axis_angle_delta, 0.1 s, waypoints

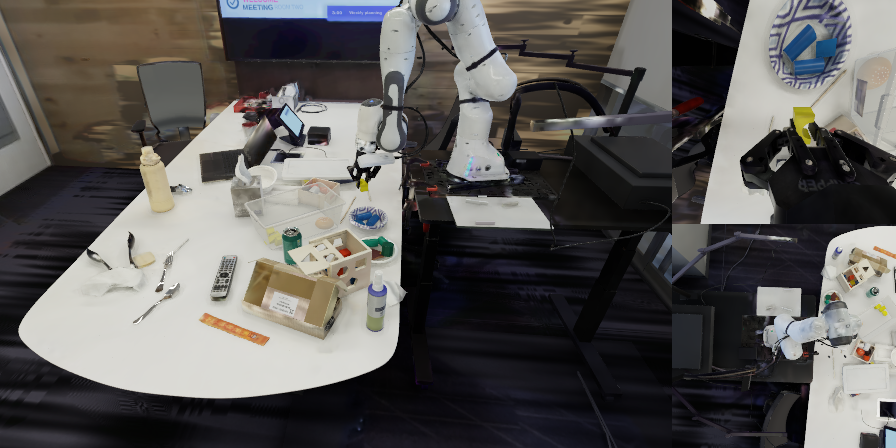R 388 -14 112, 5 -12 -99, 94 35 1, 30. Camera 416 1377 838, 5 -83 -55, -100 -5 0

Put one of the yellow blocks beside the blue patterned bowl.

position: -0.4 -1.0 -6.5; rotation: -0.10 0.10 0.99 3.8; gripper: 0.0
